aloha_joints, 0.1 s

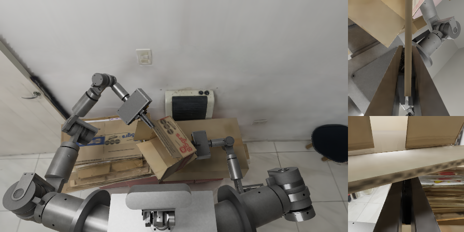R joints 107 -84 -80 -76 84 90 -86, 362 -88 239, -9 100 -3, 100 9 -1, 0. L joints 11 77 -39 -67 -130 89 -89, 357 57 538, -71 -65 -26, 43 -70 57, 2. Camera -105 -32 1431, 50 -2 -87, -3 -100 0
[0.189, 1.343, -0.679, -1.168, -2.273, 1.562, -1.558, 0.02, 1.859, -1.461, -1.393, -1.318, 1.464, 1.564, -1.503, 0.00]

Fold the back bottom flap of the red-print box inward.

[0.189, 1.343, -0.679, -1.168, -2.273, 1.562, -1.558, 0.00, 1.875, -1.465, -1.440, -1.423, 1.464, 1.532, -1.383, 0.00]
